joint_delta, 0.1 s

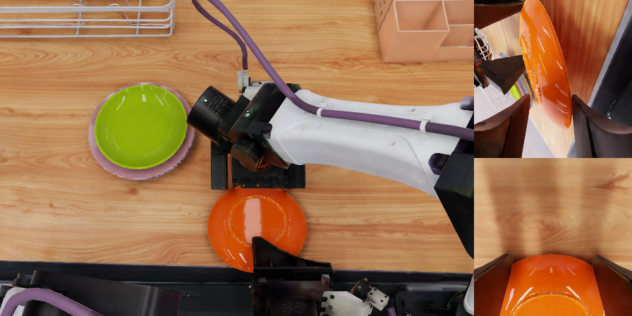R joints 57 113 74 -43 12 56, 204 -6 16, 24 -1 -97, 0 -100 1, 84. L joints -99 122 77 -56 -53 -14, 81 -14 48, 80 0 -59, -59 0 -80, 39. Camera -8 14 698, 35 2 -94, 1 -100 -1

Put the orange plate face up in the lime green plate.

R487510524466473484500 L500477530421438482472
